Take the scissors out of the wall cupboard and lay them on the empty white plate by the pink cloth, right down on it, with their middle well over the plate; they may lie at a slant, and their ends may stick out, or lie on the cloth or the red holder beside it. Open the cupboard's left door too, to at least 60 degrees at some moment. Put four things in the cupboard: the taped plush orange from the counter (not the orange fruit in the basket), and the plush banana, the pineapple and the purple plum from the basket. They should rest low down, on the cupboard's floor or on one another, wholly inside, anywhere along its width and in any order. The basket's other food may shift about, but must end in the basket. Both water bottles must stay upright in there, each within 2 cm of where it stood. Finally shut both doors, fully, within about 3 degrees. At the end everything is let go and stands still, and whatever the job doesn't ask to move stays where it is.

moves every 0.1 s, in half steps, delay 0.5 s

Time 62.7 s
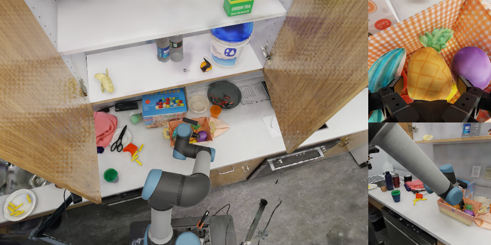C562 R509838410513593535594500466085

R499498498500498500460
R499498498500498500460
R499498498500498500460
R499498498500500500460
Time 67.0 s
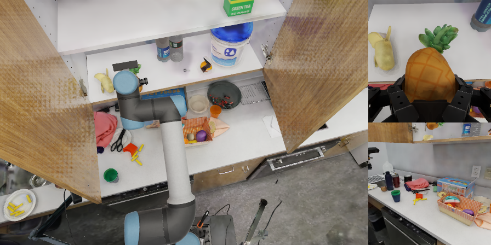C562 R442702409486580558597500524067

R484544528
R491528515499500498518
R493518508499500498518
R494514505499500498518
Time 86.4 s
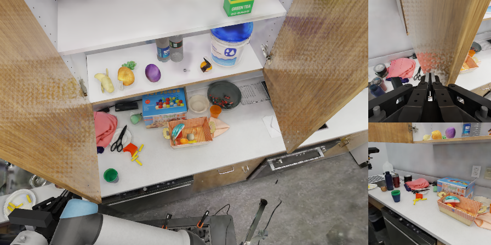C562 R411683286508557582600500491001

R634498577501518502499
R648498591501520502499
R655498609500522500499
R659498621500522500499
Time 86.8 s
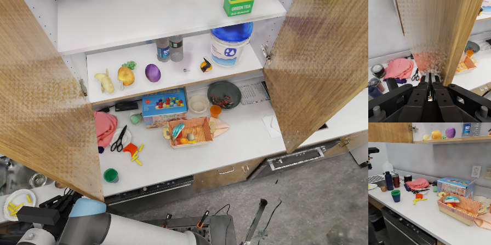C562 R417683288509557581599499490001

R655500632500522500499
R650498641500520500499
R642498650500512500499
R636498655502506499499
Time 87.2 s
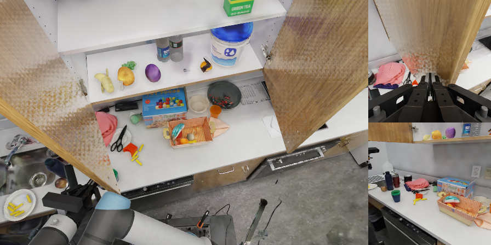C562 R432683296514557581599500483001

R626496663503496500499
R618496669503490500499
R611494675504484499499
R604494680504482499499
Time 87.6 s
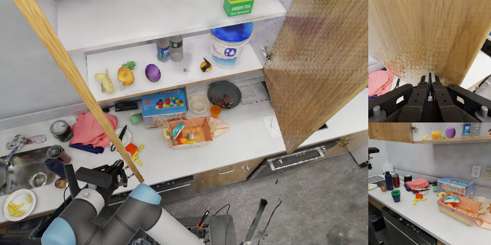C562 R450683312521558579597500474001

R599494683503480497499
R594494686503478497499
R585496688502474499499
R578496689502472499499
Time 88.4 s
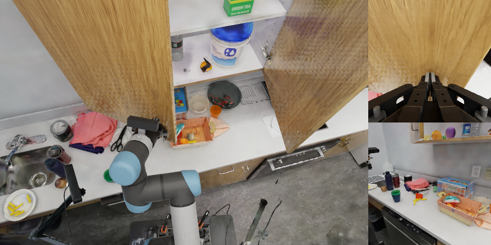C562 R476683353514558580598500482001

R539496638502474499499
R536496625502476499499
R526496605502480499499
R517498591502484499499
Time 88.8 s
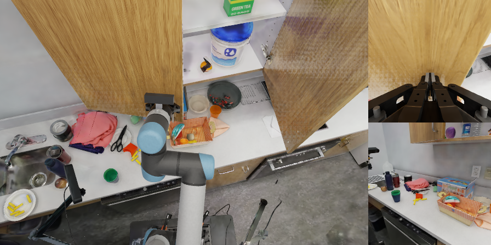C562 R483683376504558581600500494001

R510498579502486499499
R505498570502488499499
R503498564502488499499
R501498561500490500499
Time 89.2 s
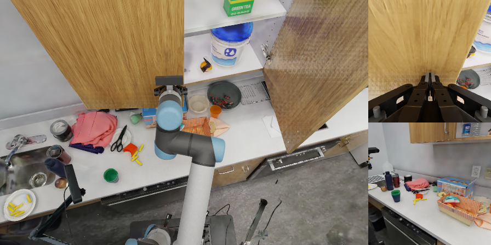C562 R488683393495558581600500506001

R500498557500490500499
R499498552500490500499
R500498538500494500499
R503498526
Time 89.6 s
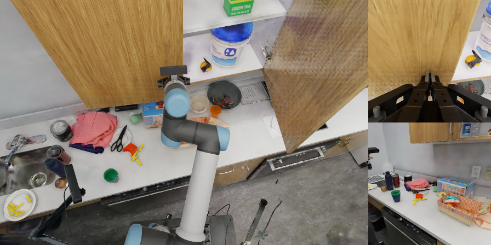C562 R489683403490558581599500513001

R504498515
R505498509
R504498505
R504500505
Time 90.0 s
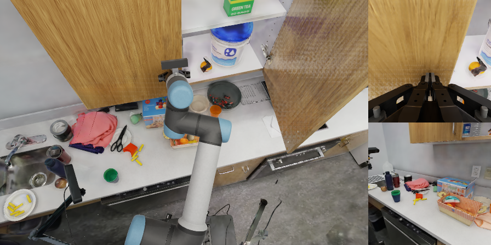C562 R488683409486558580599500517001

R504500502
hold
hold
hold
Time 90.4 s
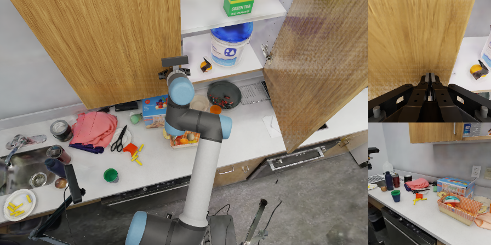C562 R488683411485558580598500518001

hold
hold
hold
R518504475
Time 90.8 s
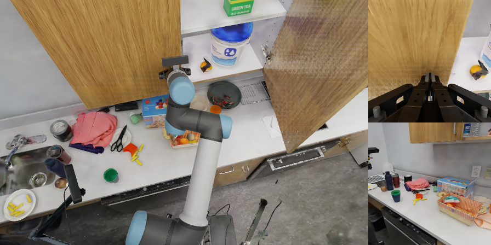C562 R489683412485558580598500518001

R538506451
R571516417501496502499
R599524387
R622538371503492500499
R638548363503490500499
R647558364503488500499
R652564367503486500499
R655566370503486500499
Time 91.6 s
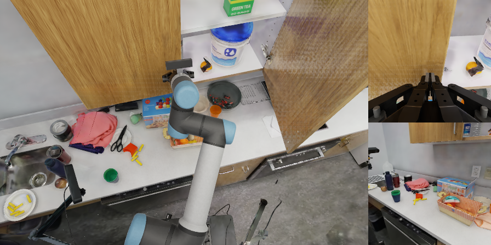C562 R493684407485558580598500518001

R656568372504486502499
R656568372504486502499
R656568372504484502499
R657568373504484502499
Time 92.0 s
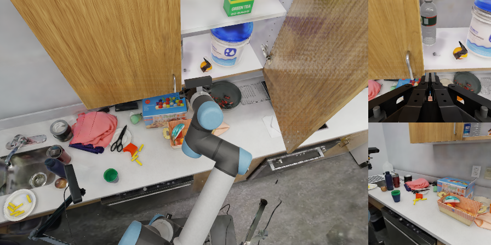C562 R510689392482557580597500522001

R657568373504484502499
R657568373504486502499
R656566372504486502499
R656566372504486502499
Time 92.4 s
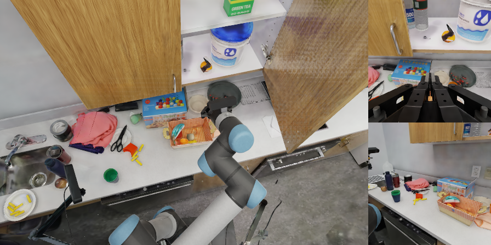C562 R529698376476557579596500529001

R656568372504484502499
R657568373504484502499
R659568372504484502499
R664566378504484502499
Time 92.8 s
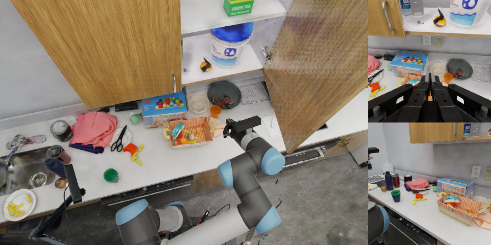C562 R549707361471556577594500535001

R668564383504486502499
R678558395504486502499
R684554406504488502499
R694546425501490502499
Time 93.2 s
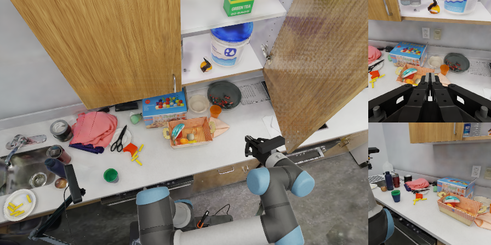C562 R569715346466555576591500541001

R702538445501492502499
R695526484500494500499
R686518520
R631510564
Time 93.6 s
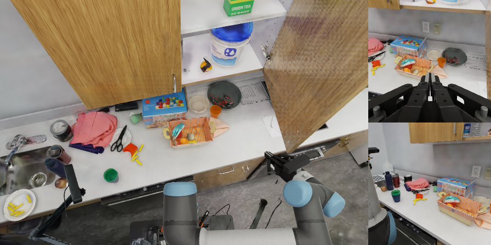C562 R589723332461554575589500546001

R579506598
R523504605
R485502602
R475502577
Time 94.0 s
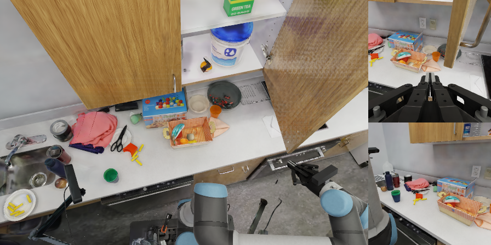C562 R613727325458553574587500549001

R476500550
R483498529
R487498516
R492498509
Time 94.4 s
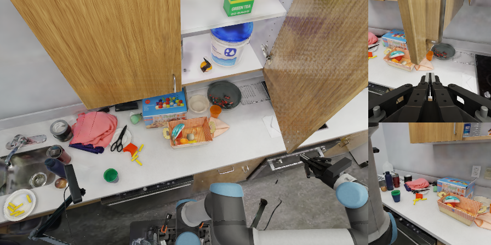C562 R625728334458553574587500550001

R492498506
R494498505
R496498501
hold
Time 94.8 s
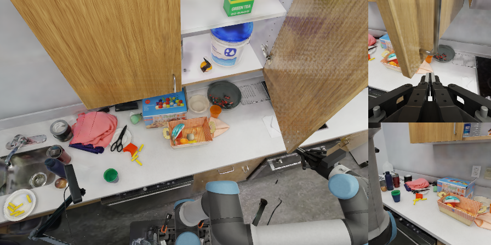C562 R623729341458553574587500550001

hold
hold
hold
R482500497
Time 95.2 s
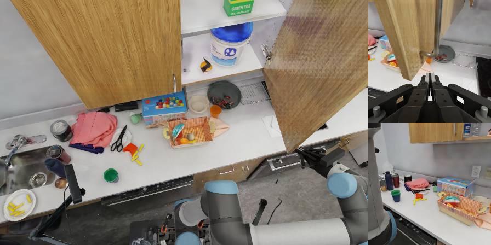C562 R622728342458553574587500550001

R463500496
R437500495
R417500493500504500499
R391500495
R372500498500508500499
R349500504500508500499
R330502512500510500499
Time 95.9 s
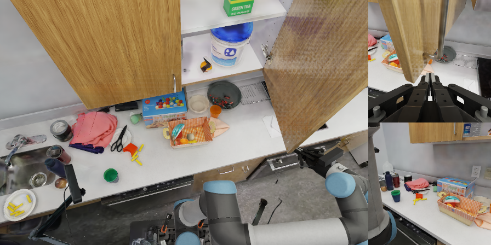C562 R620728342458553573587500550001

R314502524500510500499
R304502535500510500499
R302502547500510500499
R302502557500510500499
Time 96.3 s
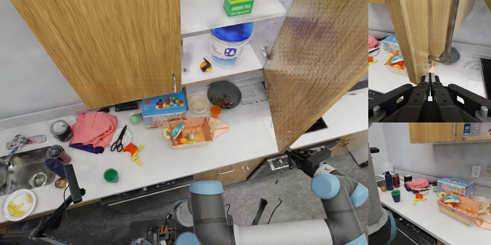C562 R608728341459553574587500549001

R305502570500510500499
R308502580501512502499
R312502592501512502499
R317500601501512502499
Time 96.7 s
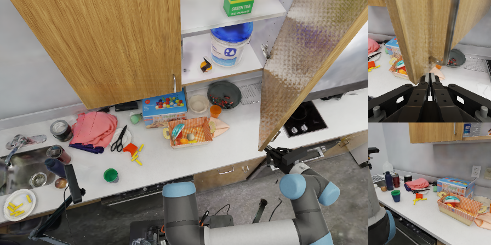C562 R586728344462553576589500545001

R324500613501510502499
R329498623503510500499
R338498631503510500499
R344498638503510500499
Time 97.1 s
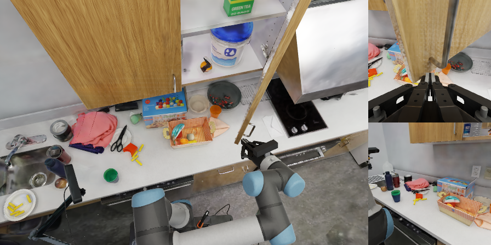C562 R563728352465553577591500541001

R360498641501510502499
R373498641501510502499
R388500639501510502499
R402500636501510502499
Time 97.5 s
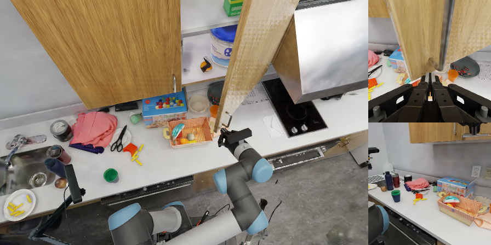C562 R542728365469554579593500537001

R418500628501508502499
R430500621501508502499
R446500605501506502499
R456500592
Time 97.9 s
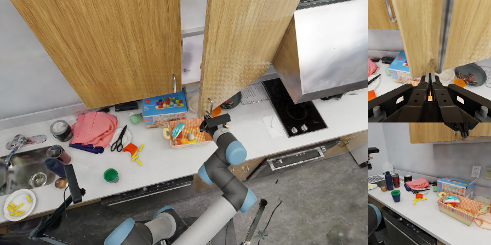C562 R524728382472554580594500533001

R464500580500504500499
R471500572
R476502566500504500499
R479502560
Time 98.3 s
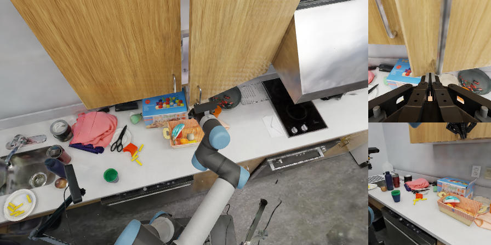C562 R514728397475553581596500530001

R483502555
R483502552
R489502540
R493502529
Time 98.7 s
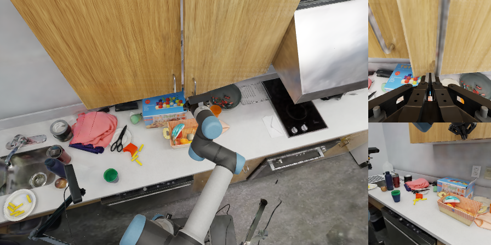C562 R509728407476553581596500528001

R497502518
R499502511
R501502507
hold
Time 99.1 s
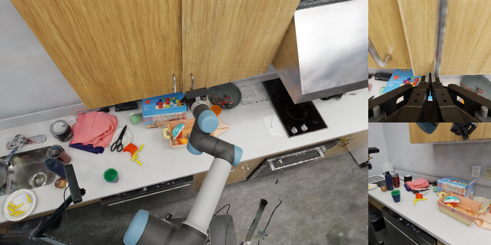C562 R506728413477553582596500527001

hold
hold
R502500496
R502500496
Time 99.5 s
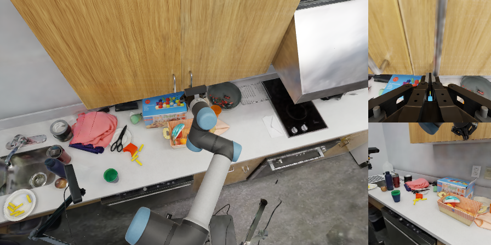C562 R506728416477553582596500527001

R502500496
R502500496
R500498497
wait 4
R507502477
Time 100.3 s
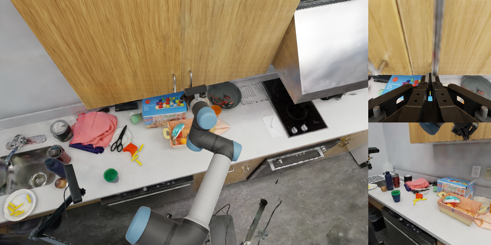C562 R506728416477553582596500527001

R514506453
R524506419500502500527
R536508391500502500527
R545506371500502500540
R551506359500502500540
R549506363500500500540
R545506371500500500540
R533504407500500500540
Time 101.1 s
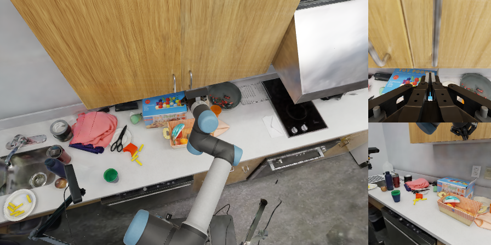C562 R507728411477553582596500527001

R521504440500500500540
R512502467500500500529
R506502485500500500516
R502502493500500500505
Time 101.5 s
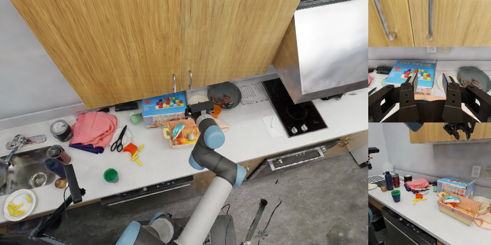C562 R513729395478553582597500526041

hold
hold
hold
hold
